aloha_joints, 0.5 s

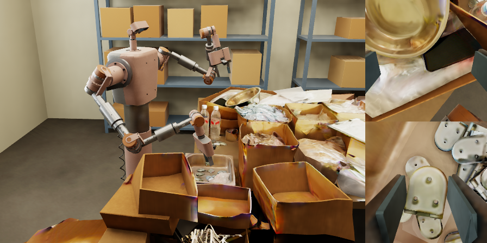R joints 144 -71 -128 -78 48 94 -9, 541 -220 69, 23 22 -95, 68 -74 -1, 34. L joints -152 -76 113 -120 -55 149 -14, 458 391 420, 28 2 -96, -67 -72 -21, 78. Camera 944 -1737 868, -32 88 -34, 94 34 0
[-2.650, -1.329, 1.977, -2.095, -0.959, 2.608, -0.247, 1.00, 2.516, -1.231, -2.243, -1.353, 0.845, 1.645, -0.152, 0.43]

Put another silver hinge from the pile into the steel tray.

[-2.650, -1.329, 1.977, -2.095, -0.959, 2.608, -0.247, 1.00, 2.471, -1.233, -2.268, -1.305, 0.824, 1.561, -0.178, 0.65]
